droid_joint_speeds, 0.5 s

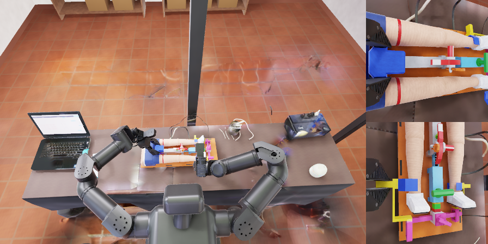R joints -120 -47 129 -147 -155 -17 -66, 351 -113 141, 37 3 -93, -1 -100 -4, 12. L joints -92 53 -99 -93 40 27 -57, 492 146 101, 1 -50 -87, -100 0 -1, 52. Camera -82 -1 1339, 53 -2 -84, -4 -100 0

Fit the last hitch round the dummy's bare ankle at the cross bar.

[0.17, 0.20, 0.31, 0.07, 0.27, -0.26, 0.18, 1.00, 0.00, 0.00, 0.00, 0.00, 0.00, 0.00, 0.00, 0.62]
